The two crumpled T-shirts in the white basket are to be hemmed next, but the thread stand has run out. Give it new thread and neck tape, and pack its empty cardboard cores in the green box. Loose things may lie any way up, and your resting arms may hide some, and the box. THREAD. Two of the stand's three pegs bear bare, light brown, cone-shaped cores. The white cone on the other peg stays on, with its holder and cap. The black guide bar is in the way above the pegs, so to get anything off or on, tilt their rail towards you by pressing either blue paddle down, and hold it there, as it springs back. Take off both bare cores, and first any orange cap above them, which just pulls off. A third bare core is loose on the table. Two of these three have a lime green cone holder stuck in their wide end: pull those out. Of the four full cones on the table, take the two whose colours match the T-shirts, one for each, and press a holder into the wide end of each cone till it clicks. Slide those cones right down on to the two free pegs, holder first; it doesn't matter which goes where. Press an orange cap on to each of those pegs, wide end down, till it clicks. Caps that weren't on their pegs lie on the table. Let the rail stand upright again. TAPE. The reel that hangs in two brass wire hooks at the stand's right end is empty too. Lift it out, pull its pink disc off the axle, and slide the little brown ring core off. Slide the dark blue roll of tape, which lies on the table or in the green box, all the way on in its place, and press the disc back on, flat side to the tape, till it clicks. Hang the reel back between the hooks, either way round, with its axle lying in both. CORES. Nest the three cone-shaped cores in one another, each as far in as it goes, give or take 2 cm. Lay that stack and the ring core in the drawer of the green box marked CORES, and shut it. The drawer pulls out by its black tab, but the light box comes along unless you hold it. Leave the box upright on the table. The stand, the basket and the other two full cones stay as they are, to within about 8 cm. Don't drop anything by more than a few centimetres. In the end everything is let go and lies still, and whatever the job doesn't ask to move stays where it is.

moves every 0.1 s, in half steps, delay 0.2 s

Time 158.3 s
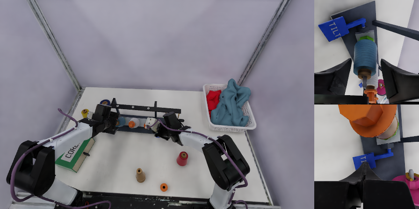C551 R505709365440568542528469591000 L447690372498575567524436573066

R506446509 L465460454478514493500
R508428521502502501500 L450494492466524490500
R502428530508502503500 L462516507469524490500
R499406551515502507500 L465540514463532488500
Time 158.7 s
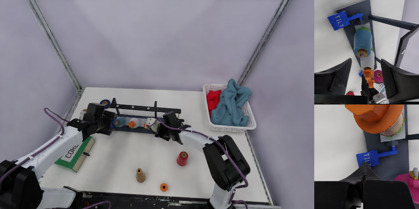C551 R506709362443574536527475593000 L443678368501575566524436573066

R495390568521500508500 L480542506460544484500
R495394568522500509500 L493520507470540484500
R476390553532502499500 L477526514471538482460
R457396527539504487500 L479538503470540481460
